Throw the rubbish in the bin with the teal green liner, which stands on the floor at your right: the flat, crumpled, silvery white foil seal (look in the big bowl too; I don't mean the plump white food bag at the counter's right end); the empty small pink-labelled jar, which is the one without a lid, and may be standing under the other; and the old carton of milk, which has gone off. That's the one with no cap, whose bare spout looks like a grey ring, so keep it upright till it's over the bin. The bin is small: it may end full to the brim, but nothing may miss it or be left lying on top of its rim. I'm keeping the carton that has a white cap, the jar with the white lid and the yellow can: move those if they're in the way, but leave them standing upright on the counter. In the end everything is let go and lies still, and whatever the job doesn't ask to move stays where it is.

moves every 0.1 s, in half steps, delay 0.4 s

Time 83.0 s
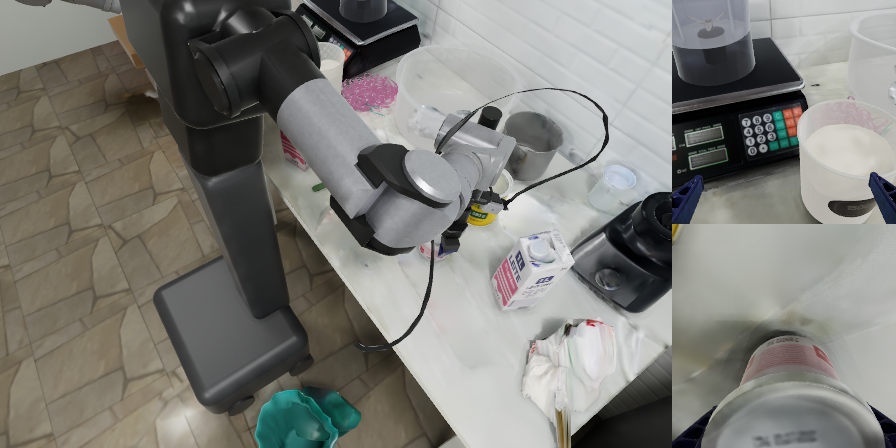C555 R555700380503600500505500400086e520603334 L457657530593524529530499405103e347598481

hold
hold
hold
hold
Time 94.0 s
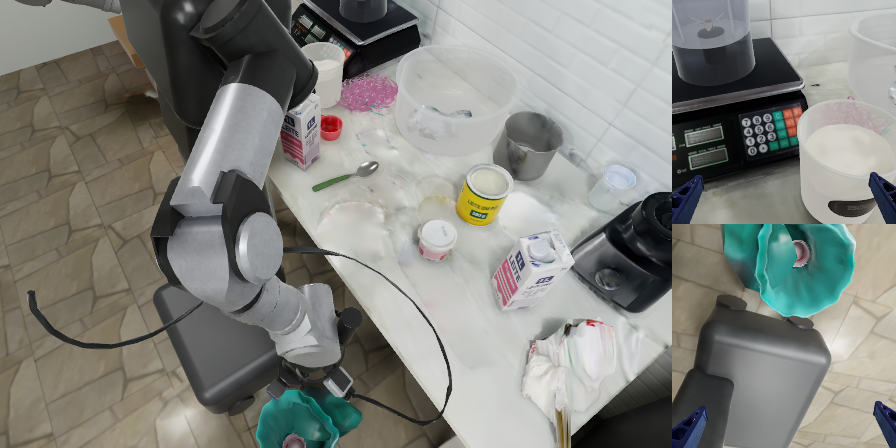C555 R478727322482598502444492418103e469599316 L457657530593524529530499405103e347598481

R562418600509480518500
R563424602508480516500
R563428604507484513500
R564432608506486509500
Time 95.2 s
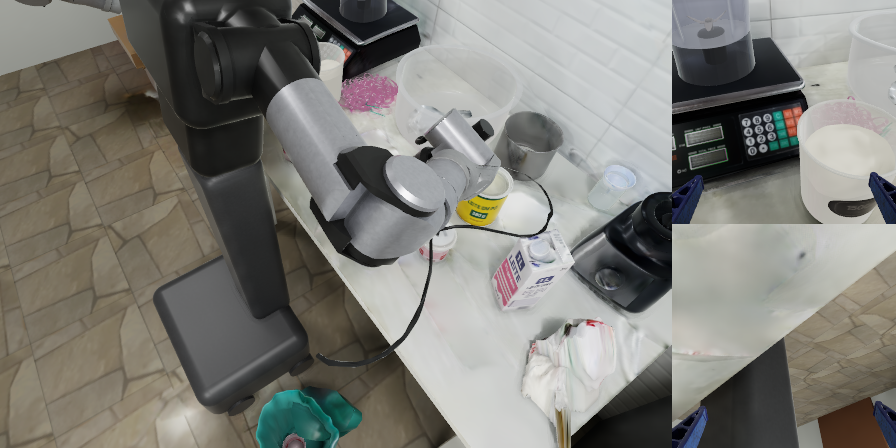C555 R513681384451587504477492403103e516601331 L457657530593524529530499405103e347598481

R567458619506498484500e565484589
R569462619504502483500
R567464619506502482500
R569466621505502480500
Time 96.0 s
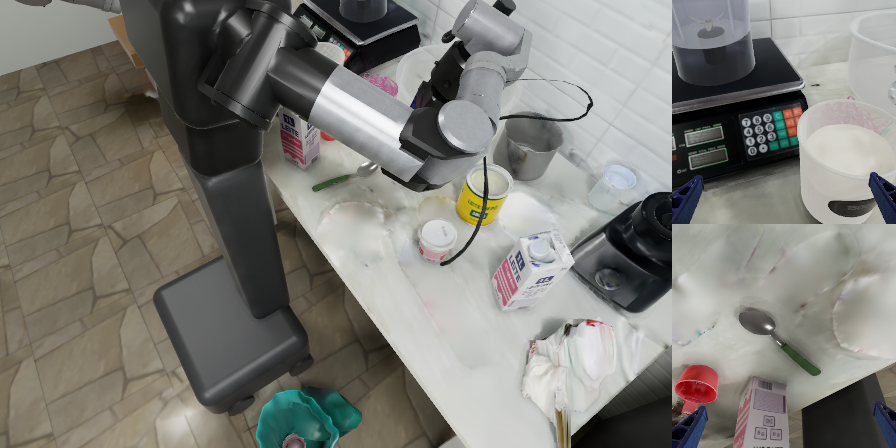C555 R540665433470595511477504403103e539605367 L457657530593524529530499405103e347598481

R575486619503506470500
R577492617502506468500
R579508610501504463500
R583520603498502459500
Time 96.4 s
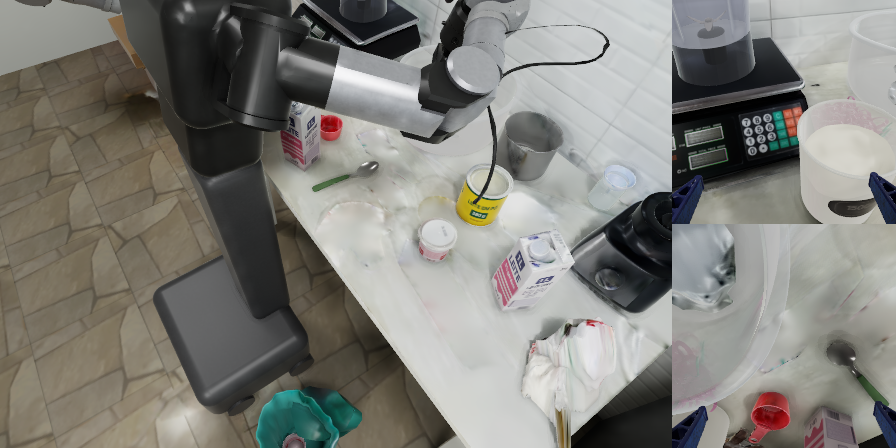C555 R554660457489598515476512404103e542599388 L457657530593524529530499405103e347598481

R574548574494496460500
R571568544494492460500
R552600503492486467500
R536620479491482471500
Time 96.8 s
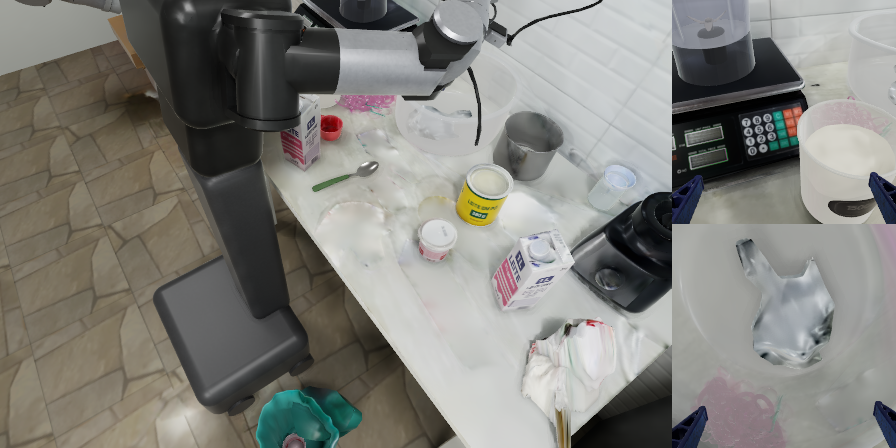C555 R571662481516598515478518404103e539597408 L457657530593524529530499405103e347598481

R519614468493484479500
R502596477495486489500
R501564487499492494500
R500546492
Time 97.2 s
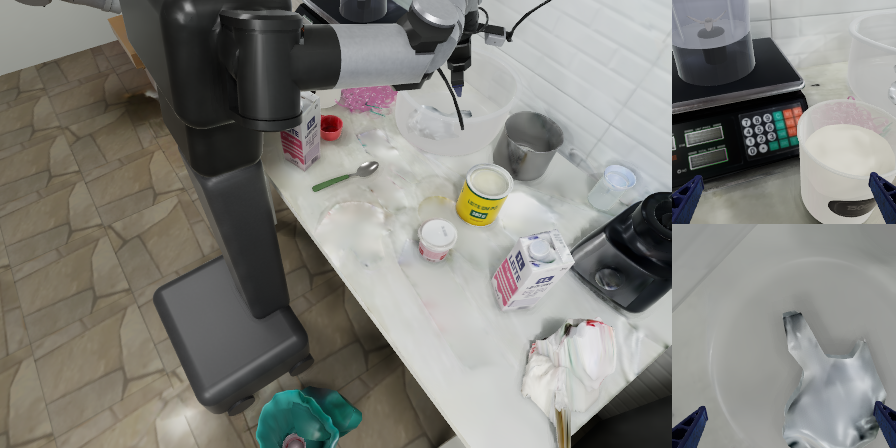C555 R584680484540591513492518402103e534603416 L457657530593524529530499405103e347598481

R500520498
R500508498
hold
hold
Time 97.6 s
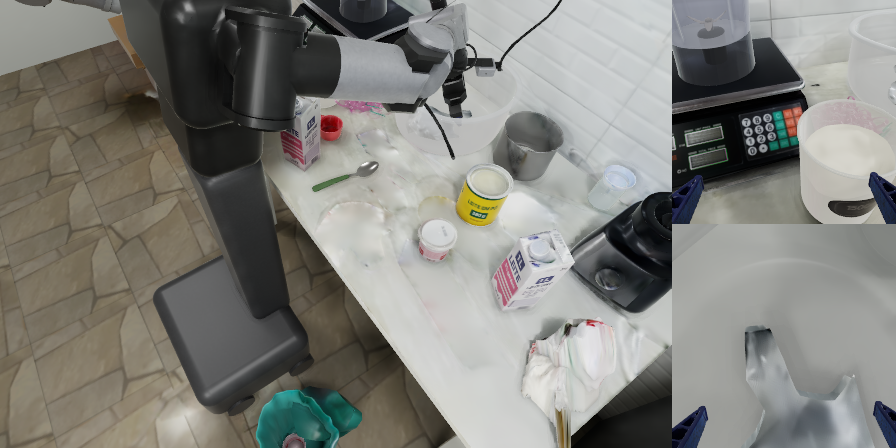C555 R584695481544589514499516401103e533611413 L457657530593524529530499405103e347598481

R502504501
R504510501
R504512499
R504512499500504500500
R502512501
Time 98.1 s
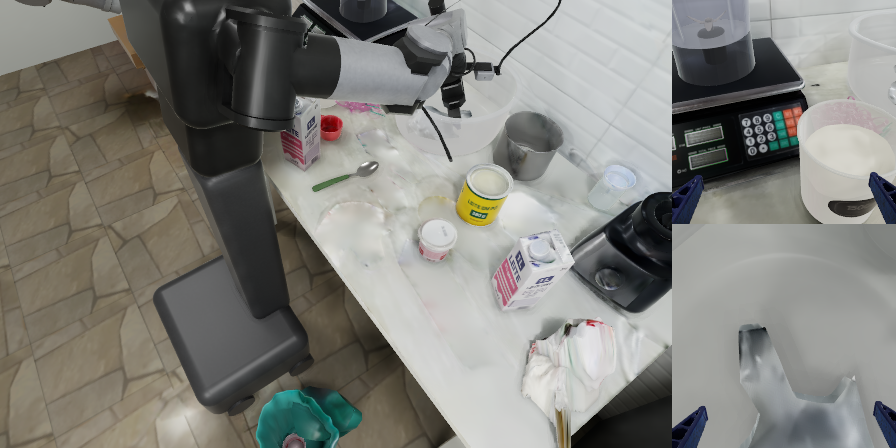C555 R584696481544589514499516401103e532612413 L457657530593524529530499405103e347598481

R502512501
R504512499
R502514500
R500514500
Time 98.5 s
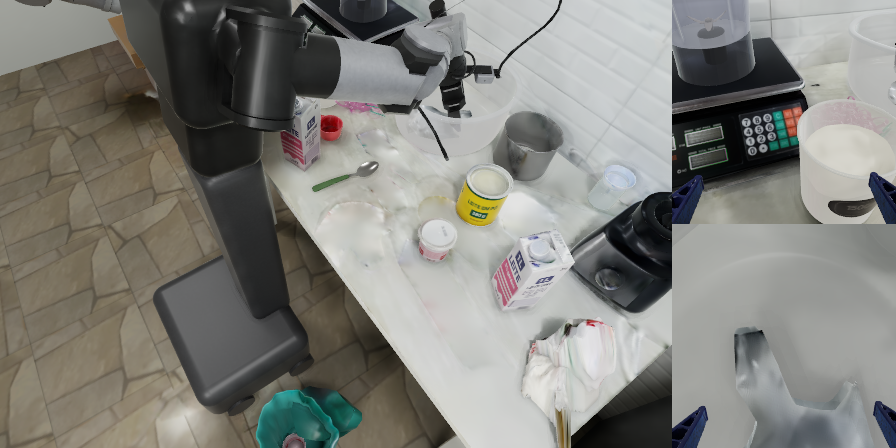C555 R585699481544589514497516401103e531613415 L457657530593524529530499405103e347598481

R500508500
R501508498
R502512500
R500516500
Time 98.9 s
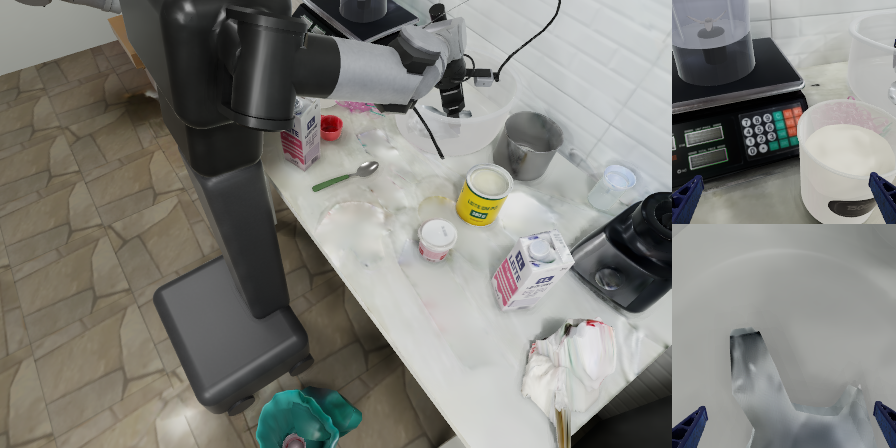C555 R585701481544589514497517401103e530614416 L457657530593524529530499405103e347598481

R500510498
R500508498
R500510500
R500514500
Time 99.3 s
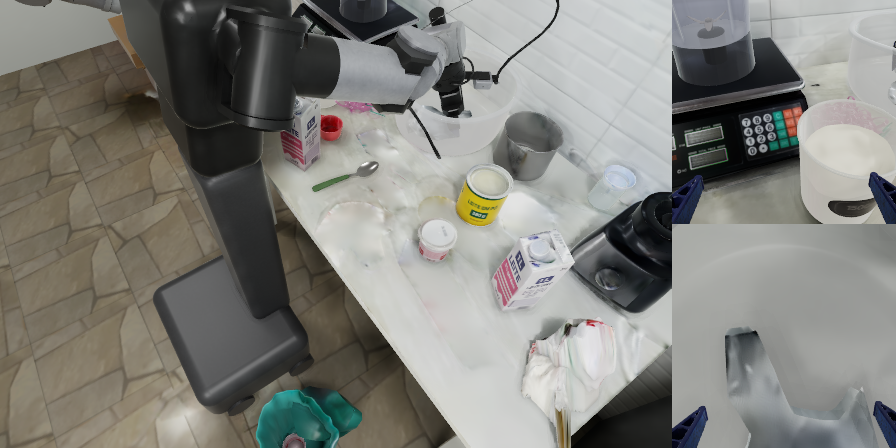C555 R585703481544589514497517401103e529614417 L457657530593524529530499405103e347598481

R502512500
R502510500
R500508500
R500508500
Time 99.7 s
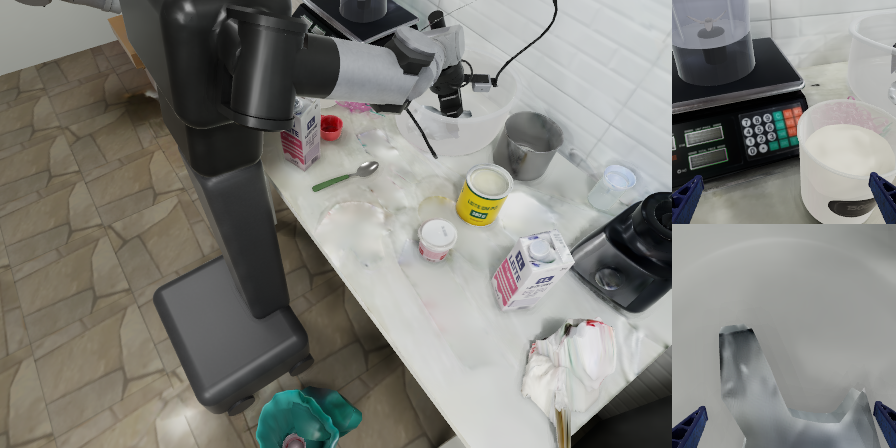C555 R585705481544589514498517401103e528615418 L457657530593524529530499405103e347598481

R500500500
R500500500
hold
hold
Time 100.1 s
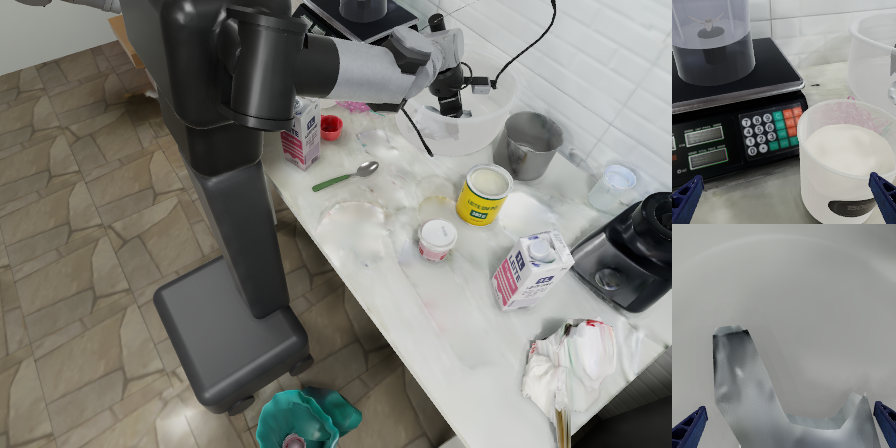C555 R585706481545588514498516401103e526616420 L457657530593524529530499405103e347598481

R500500500500500500460
R500500500500500500460
R500500500500500500460
R500500500500500500460
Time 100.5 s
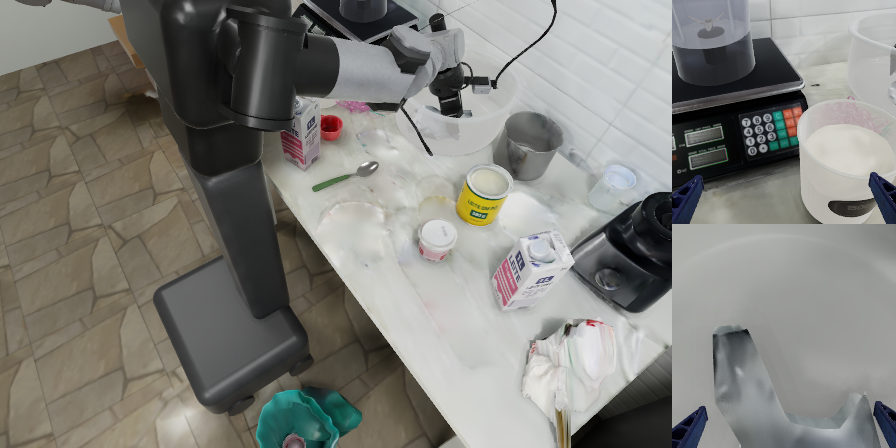C555 R585706481545588514498516401103e526616420 L457657530593524529530499405103e347598481

R500500500500500500460
R500482500
R500464500
R500440502
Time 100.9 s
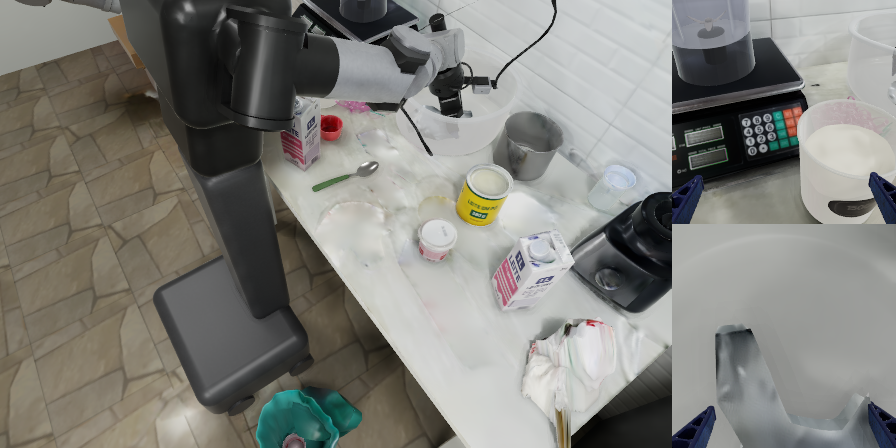C555 R585706481545588514498516401093e527615419 L457657530593524529530499405103e347598481

R499424504
R501450506
R500482506
hold
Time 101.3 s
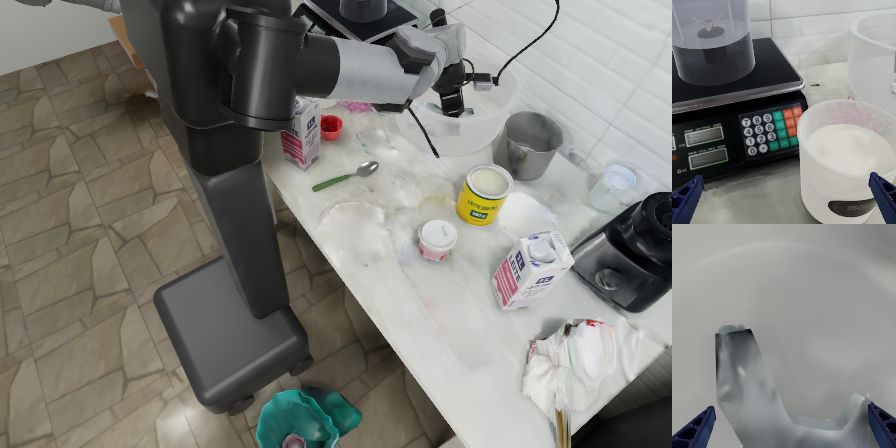C555 R585700480544589513497516401093e529613417 L457657530593524529530499405103e347598481

hold
hold
hold
R500478500500502498490
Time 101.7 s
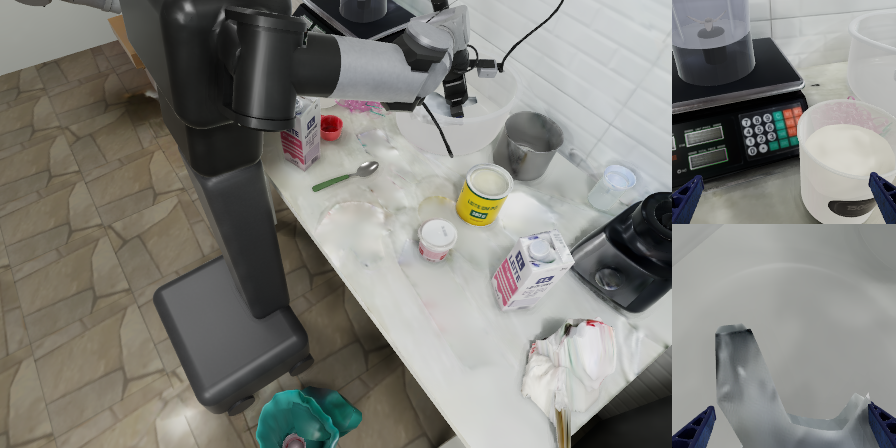C555 R585694481545588514498516401093e533610414 L457657530593524529530499405103e347598481

R501456498
R514418499501510496490
R522394497503520495490
R541378490504532493490
R558378477506544490490
R561400454504552493490
R554422437501554496490
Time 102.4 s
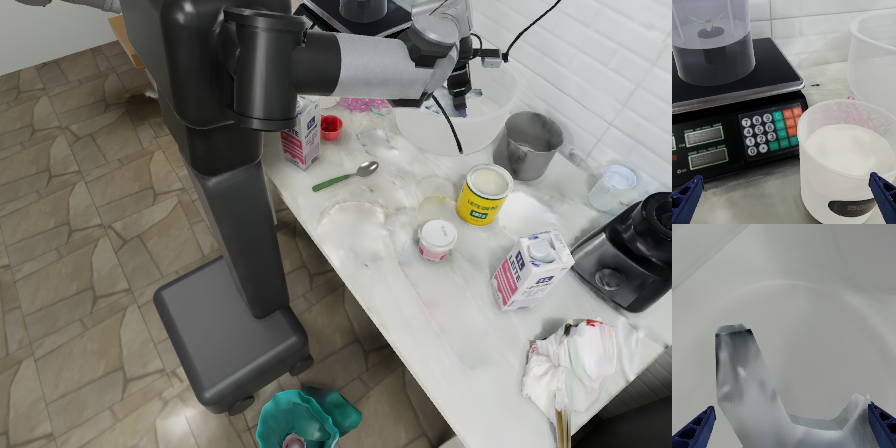C555 R587680479547588509489516402093e535604413 L457657530593524529530499405103e347598481

R520452415499544504490
R486468404500532510490
R453490392500518515490e536512396
R428502394499508519490e531516383
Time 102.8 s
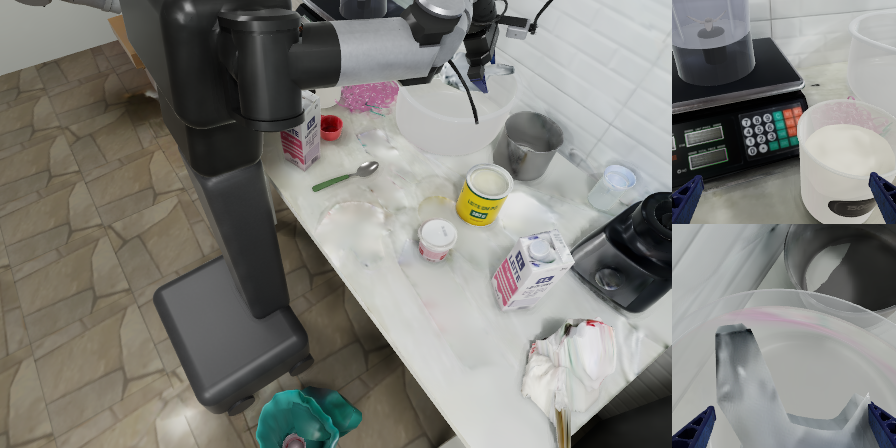C555 R598660470552585493457519412093e537595412 L457657530593524529530499405103e347598481

R412510396499502521490
R413510398496500517490
R409514399494500516490
R407514400494502516490e497482404
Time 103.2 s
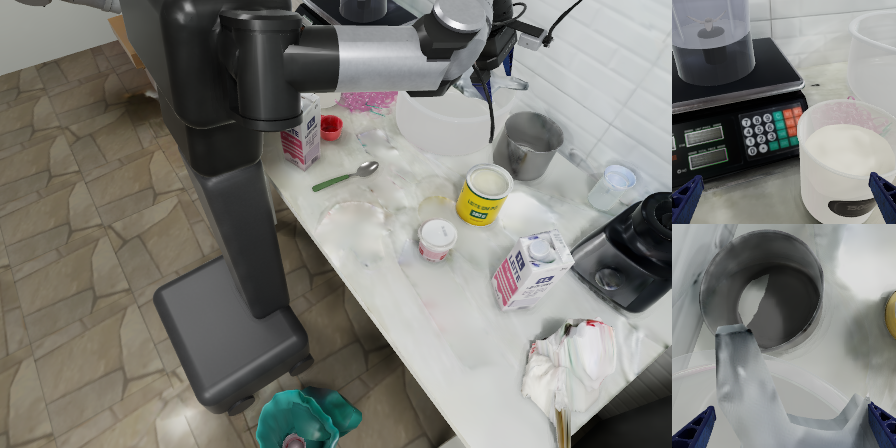C555 R590657448540590484440513421093e542594398 L457657530593524529530499405103e347598481

R409514399491504515490e492470411
R412514396489506513490
R410516397486510512490
R412514394484514510490
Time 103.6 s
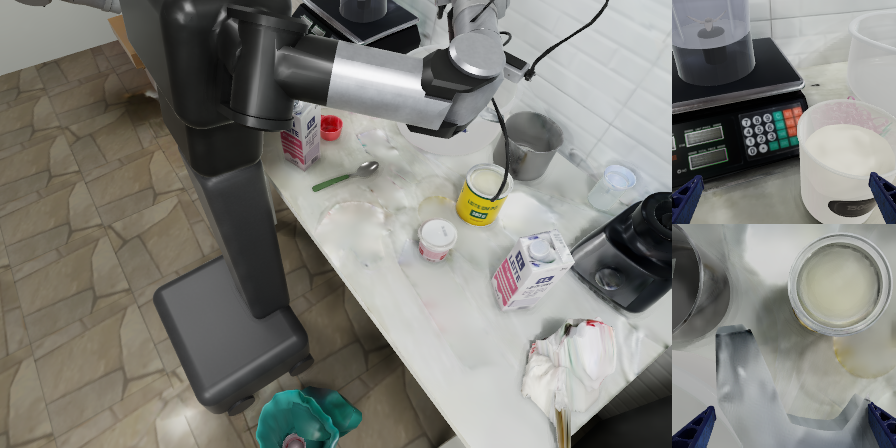C555 R571659427528594480437502422093e543594377 L457657530593524529530499405103e347598481

R412512394481520507490e483470449
R415510389477524506490e483466455
R419508388474526504490
R420508386472530505490
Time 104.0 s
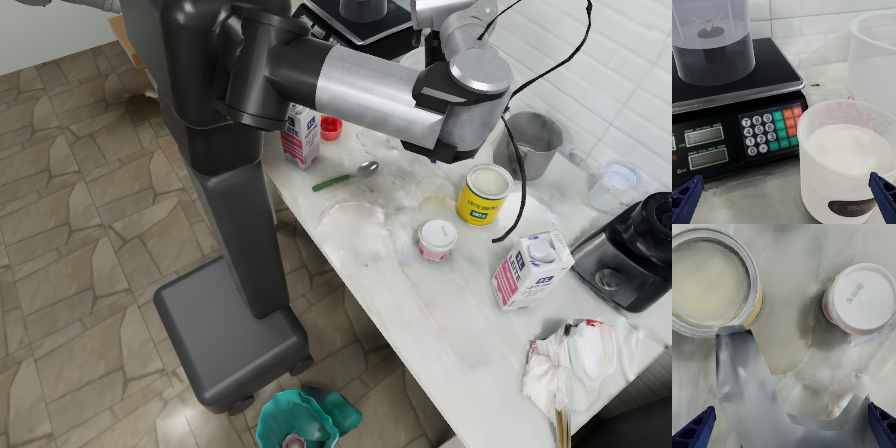C555 R553662405518594470431490428093e540589361 L457657530593524529530499405103e347598481

R420510384468532506490
R421512382465534507490
R421514382465534507490e486490477
R423516381465534507490e486490477
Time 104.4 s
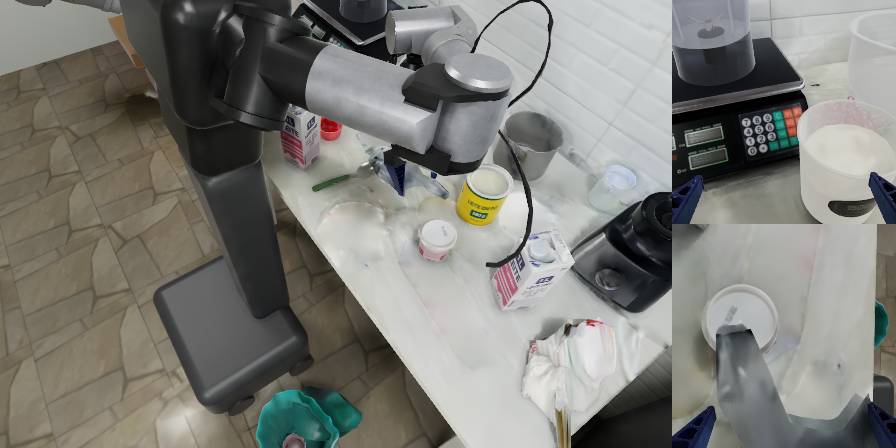C555 R536663382506587451418476448093e537585353 L457657530593524529530499405103e347598481

R426522385464530505490
R424530385464528505490
R423540389466522504490
R423546391466518502490
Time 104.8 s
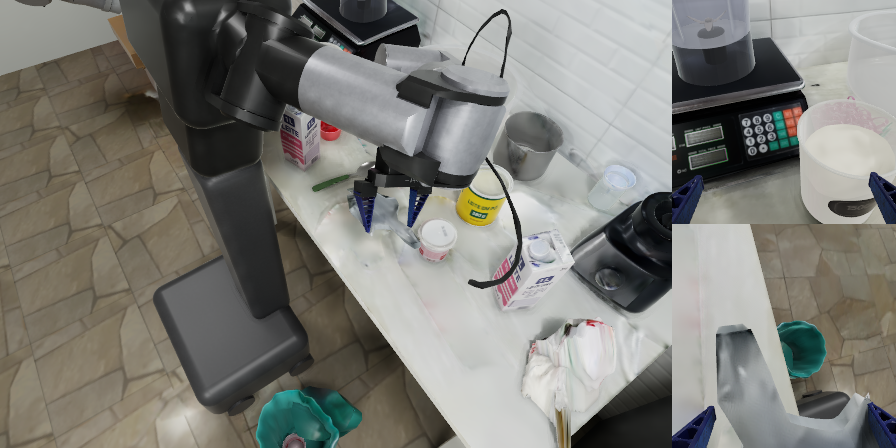C555 R520666358488572431410463478093e533585347 L457657530593524529530499405103e347598481

R421556398467512500490
R423564400470506495490e493566506
R423572406471500493490e491580513
R426574409470496489490
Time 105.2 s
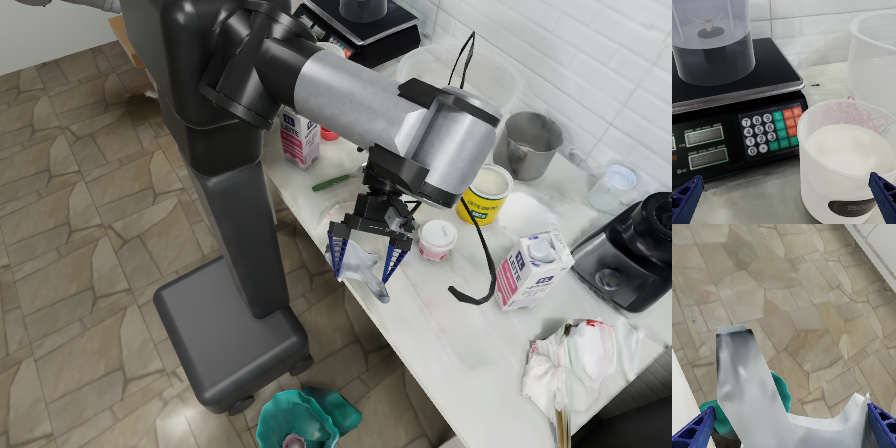C555 R505674335475553419408460502093e531592343 L457657530593524529530499405103e347598481

R426584418475490483490
R429590421476486479490
R431596431482482476490
R436602435486478470490e390618513
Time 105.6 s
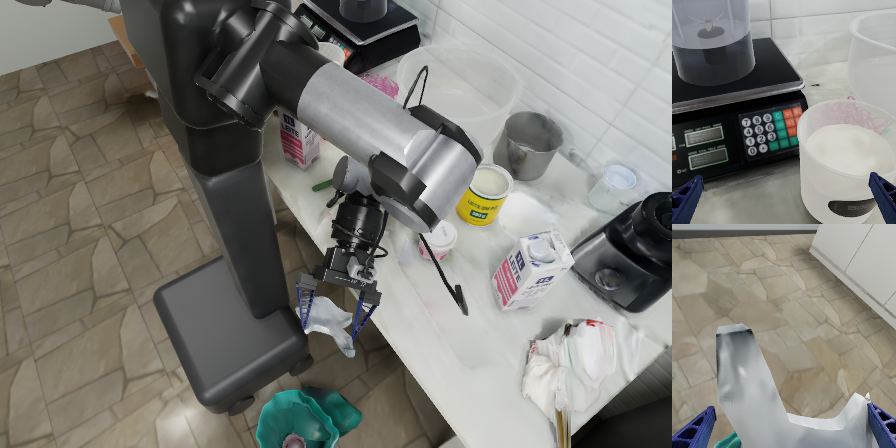C555 R490689317477537410406469511093e526608345 L457657530593524529530499405103e347598481

R441606447490476469490e368608514
R441606453494476468490
R461598468498482474490
R475582475496488483490
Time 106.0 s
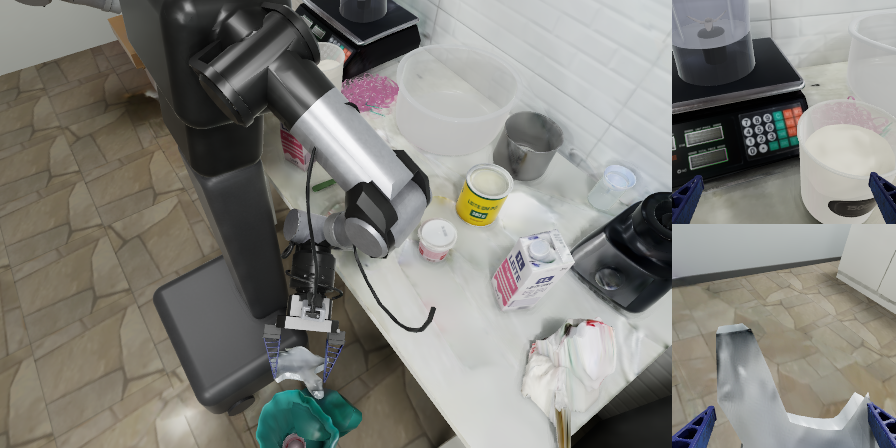C555 R477710303497529404401489500092e512632350 L457657530593524529530499405103e347598481

R497558486497494488490e405534540
R500536490497498495490e428518532
R498514490495504497490
R500504498
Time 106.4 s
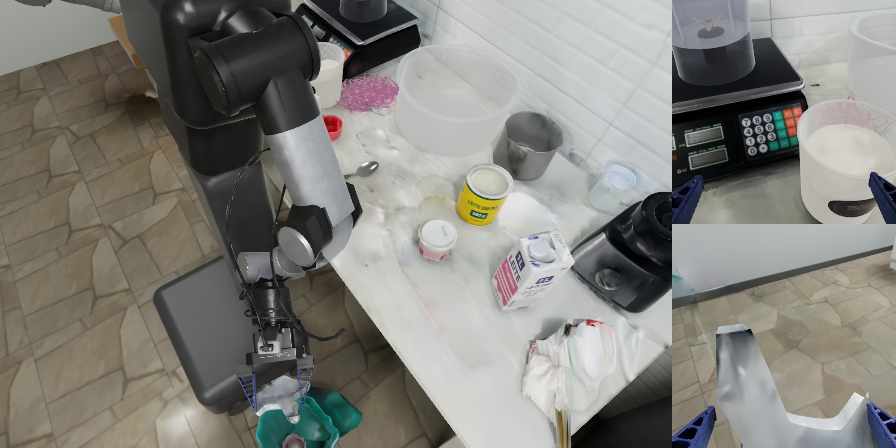C555 R468731297514526404401506488092e488648357 L457657530593524529530499405103e347598481

hold
hold
hold
R498500500502500500514
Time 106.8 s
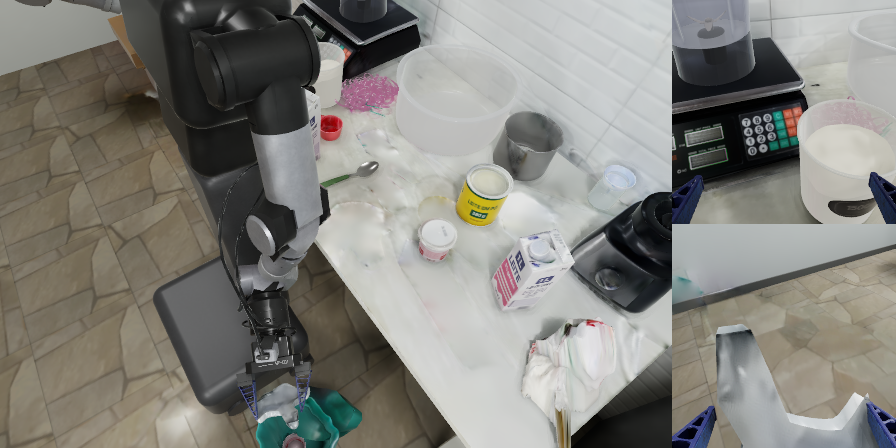C555 R468736296515523404401508487092e477652363 L457657530593524529530499405103e347598481

R498500500502500500513
R502500500500500500511
R502498500
hold
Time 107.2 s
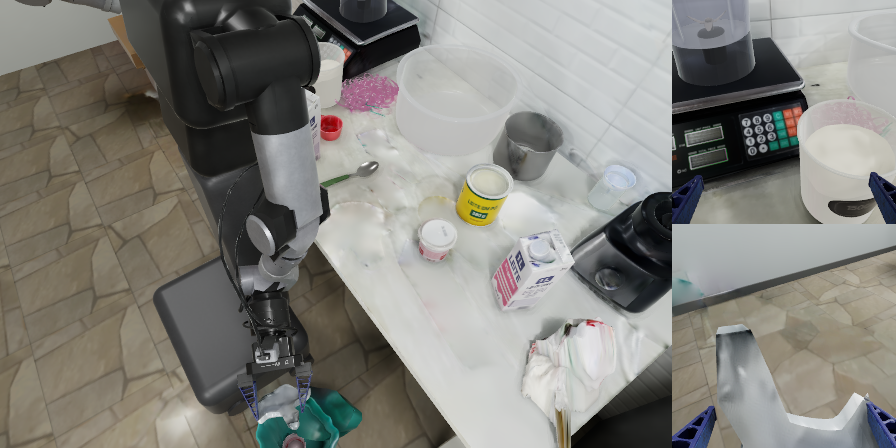C555 R468736296514524404401509487093e477652363 L457657530593524529530499405103e347598481

hold
R506490507509494504500
R510480514516488508500
R509464529532482519500e567438399
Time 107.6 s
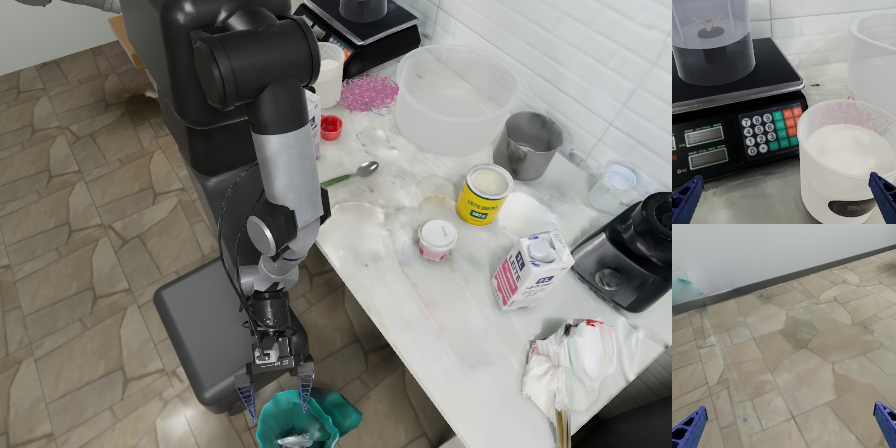C555 R468736296514524404401508487103e479651361 L457657530593524529530499405103e347598481

R511452543545476524500e571416387
R510436547554472528500e573392387
R505430554557470531500e567376399
R502426549555470532500
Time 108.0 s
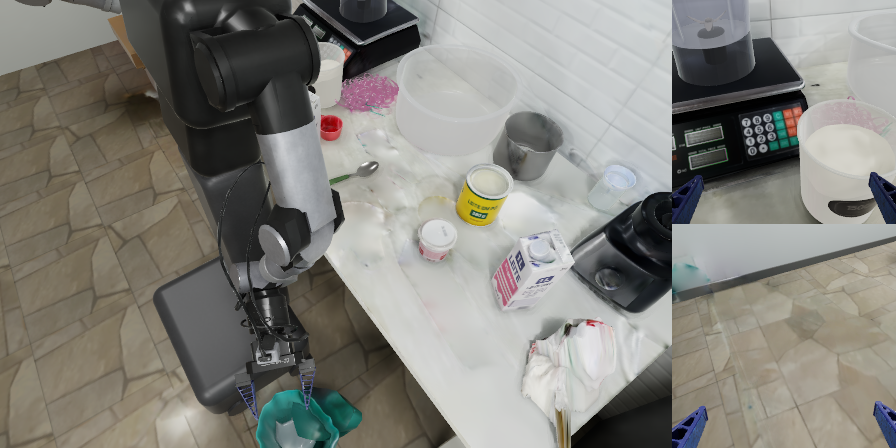C555 R471732298521535409402505479103e487644350 L457657530593524529530499405103e347598481

R502430549553472530500
R503440538544476526500
R506450533536480522500e516368463
R505464521524486515500e499396471
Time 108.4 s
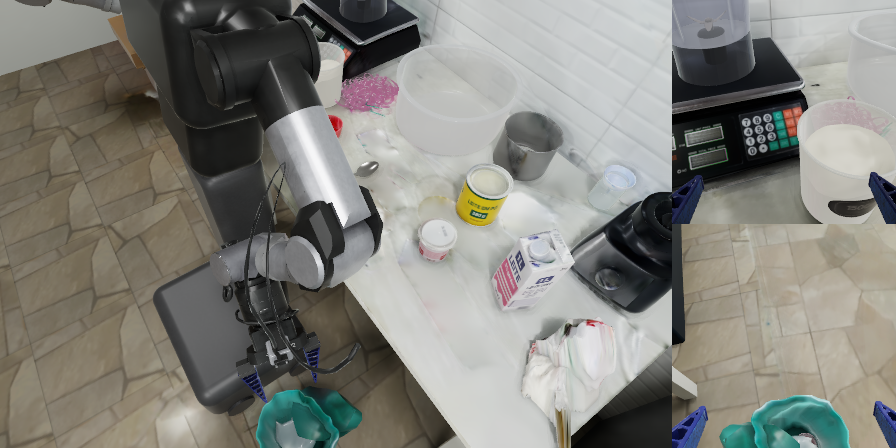C555 R475719308529571436409500459103e500622331 L457657530593524529530499405103e347598481

R502472510516492508500
R499488511510496506500
R496494499
R497500503
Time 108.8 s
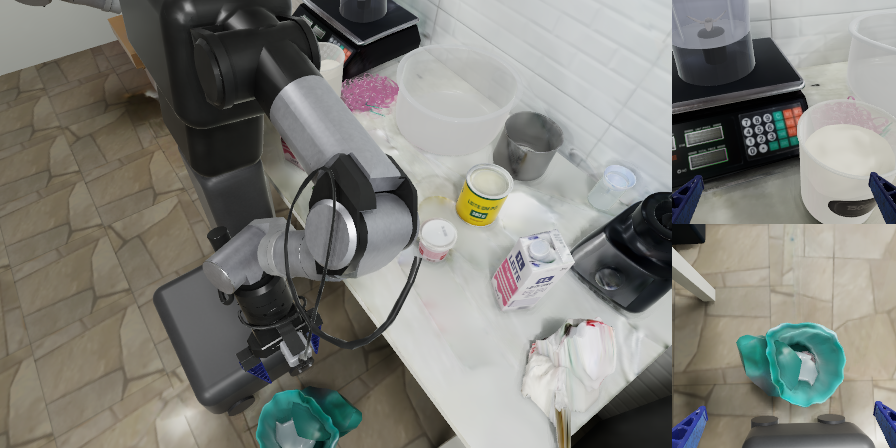C555 R477709314524589462417499445103e506599323 L457657530593524529530499405103e347598481

hold
hold
R502498510500496508500
R506498517499492519500
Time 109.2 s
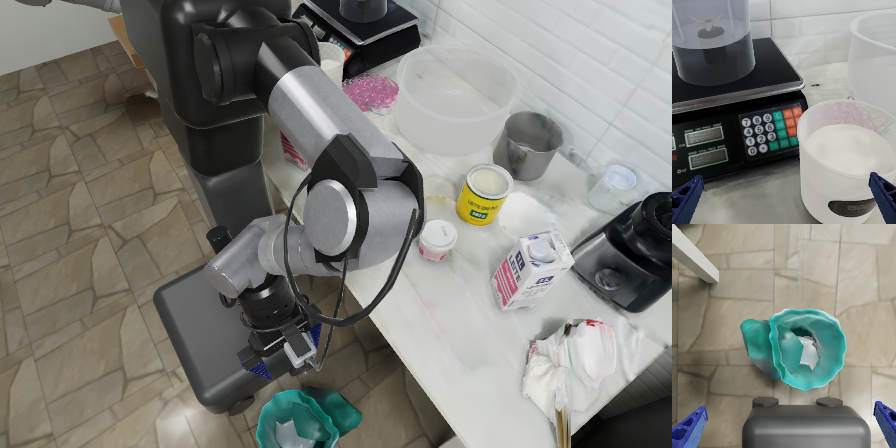C555 R477708315523591466418500443103e507592323 L457657530593524529530499405103e347598481

R517496535499490531500
R523494550499486539500
R529494559500486535500e522458515
R529494559500488533500e516476513
R527490557498488532500
